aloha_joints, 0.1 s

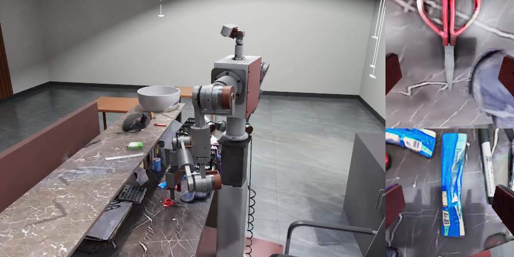R joints 108 -89 -140 -97 -3 97 62, 275 -108 96, 34 -5 -94, -21 -98 -2, 79. L joints -86 -88 150 -107 3 103 -62, 270 188 73, -1 1 -100, 5 -100 -1, 84. Camera -429 1654 1043, 36 -87 -34, -93 -38 0
[-1.494, -1.536, 2.619, -1.860, 0.044, 1.798, -1.082, 0.99, 1.880, -1.552, -2.447, -1.697, -0.049, 1.702, 1.078, 0.95]

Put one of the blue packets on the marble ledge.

[-1.496, -1.538, 2.623, -1.861, 0.047, 1.799, -1.082, 1.00, 1.844, -1.546, -2.478, -1.679, -0.081, 1.672, 1.104, 0.95]
